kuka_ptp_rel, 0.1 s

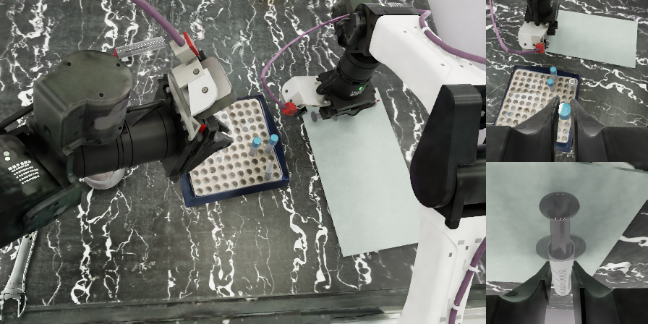R joints 9 133 107 -63 3 -102, 460 -282 23, 2 -6 -100, 94 35 0, 21. L joints -44 78 52 9 20 7, 273 -27 229, 42 -86 -28, -90 -44 -1, 14. Camera 23 15 703, 41 -13 -90, 1 -99 14

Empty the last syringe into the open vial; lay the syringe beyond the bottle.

R: PTP_REL {A1 0.00, A2 -5.35, A3 -3.39, A4 4.78, A5 -1.41, A6 5.60}
R: GRIP(0.0)
L: GRIP(0.0)
